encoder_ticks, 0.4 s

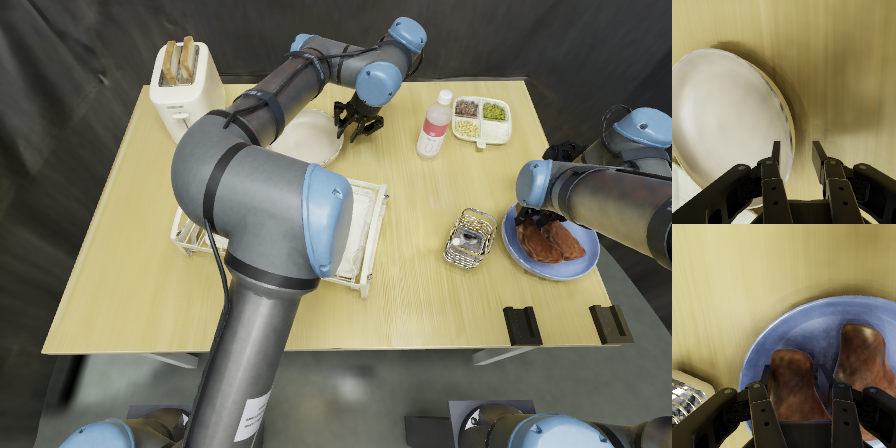R joints -98 -103 -122 -45 98 -4, 450 -465 36, 1 13 -99, -8 -99 -13, 48. L joints -113 -146 -48 -84 111 -22, 716 -44 43, 1 38 -93, -5 -92 -38, 33. Camera 65 -11 745, 48 0 -88, -1 -100 0
935,874,658,1532,3160,2000,48,762,385,1502,1093,3310,1794,33

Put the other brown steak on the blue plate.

935,861,651,1552,3160,2000,61,768,384,1473,1127,3312,1800,0
